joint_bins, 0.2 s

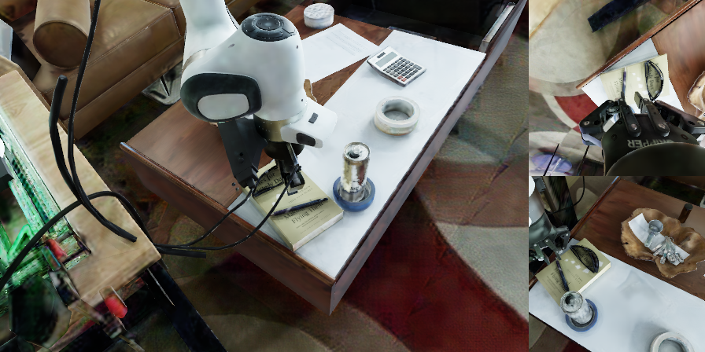R joints -29 58 0 -120 7 180 -13, 430 -248 129, 2 -1 -100, 41 91 0, 28. Camera 158 -594 721, 33 53 -78, 76 -64 -11

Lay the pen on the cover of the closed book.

129 111 128 111 128 127 129 81
